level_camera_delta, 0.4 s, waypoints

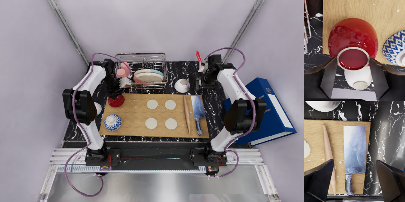R 310 694 496, -1 92 40, 100 0 1, 77. L -251 730 485, 22 98 4, 20 -1 -98, 59. Camera 854, -1 86 51, 100 1 0

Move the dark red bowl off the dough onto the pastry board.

R500500499500500500501 L485519491499502499484
